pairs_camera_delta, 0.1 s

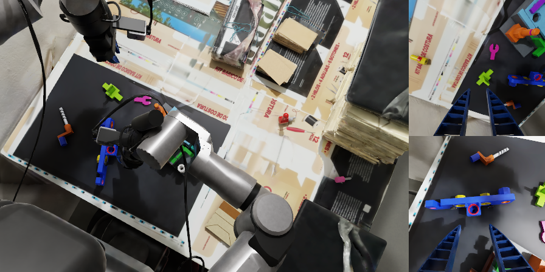R -234 35 905, -57 10 82, 16 -96 22, 48. L -240 -217 850, 6 28 96, 7 96 -28, 27. Camera 971, 0 -22 -98

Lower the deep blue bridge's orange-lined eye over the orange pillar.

R: position x=-7 y=+0 z=+5 rotation rx=+0.4 ry=-0.3 rz=-1.5 grip=+1 | L: position x=+0 y=+0 z=+0 rotation rx=+0.0 ry=-0.1 rz=+0.0 grip=+1
